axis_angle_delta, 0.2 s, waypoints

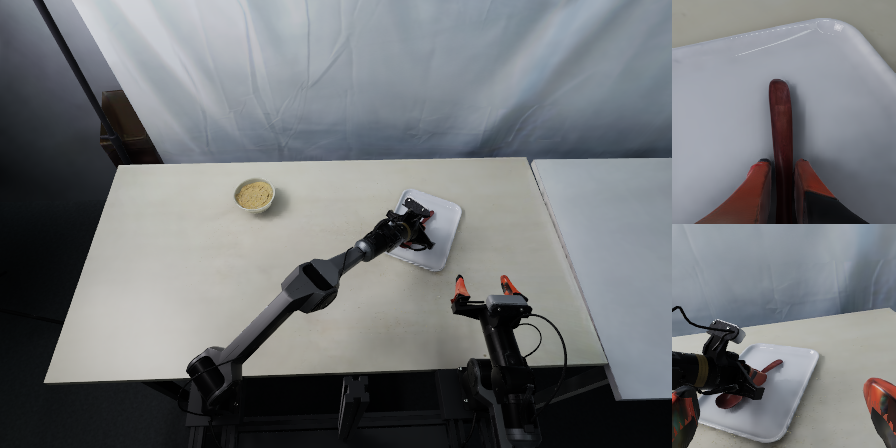R 183 -295 212, 99 -1 -15, -3 -100 -9, 100. L 460 -227 15, 55 -56 -62, -72 -70 0, 10. Camera -182 48 1021, 54 -2 -84, -2 -100 1

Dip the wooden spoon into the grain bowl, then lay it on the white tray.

right position: 0.0 0.0 0.0
left position: -0.1 -0.2 0.3; rotation: -0.87 0.13 -0.48 0.3; gripper: 0.0
